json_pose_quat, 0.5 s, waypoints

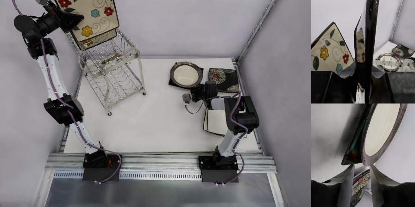R 456 -235 64, 72 38 -58, 51 28 81, 28. L 482 344 539, 64 -75 15, -76 -65 2, 13. Camera -171 15 969, 49 1 -87, 2 -100 -1
{"right": {"position": [0.456, -0.235, 0.064], "rotation": [0.237, 0.458, 0.763, 0.390], "gripper": 0.028}, "left": {"position": [0.482, 0.344, 0.539], "rotation": [0.324, 0.594, -0.266, 0.687], "gripper": 0.013}}

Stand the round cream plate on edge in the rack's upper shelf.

{"right": {"position": [0.454, -0.236, 0.061], "rotation": [0.233, 0.464, 0.762, 0.386], "gripper": 0.026}, "left": {"position": [0.484, 0.346, 0.541], "rotation": [0.318, 0.591, -0.265, 0.693], "gripper": 0.000}}
